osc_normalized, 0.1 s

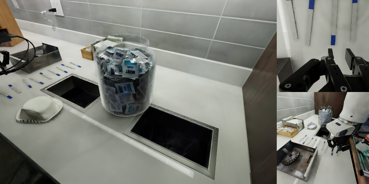R 319 270 69, 0 0 -100, -100 -4 0, 28. Camera 224 -541 395, 66 43 -61, 56 -83 3

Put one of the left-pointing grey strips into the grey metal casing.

[0.007, -0.009, -0.066, 0.000, 0.000, 0.000, 0.36]
